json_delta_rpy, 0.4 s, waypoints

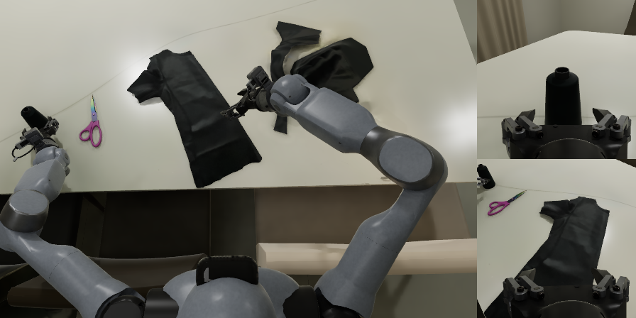R 638 1 251, 41 53 -74, 79 -62 0, 88. L 696 719 59, 75 51 -42, 56 -83 -1, 89. Camera -15 -19 1259, 41 0 -91, -2 -100 -1

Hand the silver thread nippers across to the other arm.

{"right": {"position": {"x": 0.0, "y": 0.1, "z": 0.0}, "rotation": {"roll": -0.1, "pitch": -0.1, "yaw": 0.0}, "grip": 1.00}, "left": {"position": {"x": -17.6, "y": -10.6, "z": 9.6}, "rotation": {"roll": 0.2, "pitch": 0.1, "yaw": 0.0}, "grip": 1.00}}
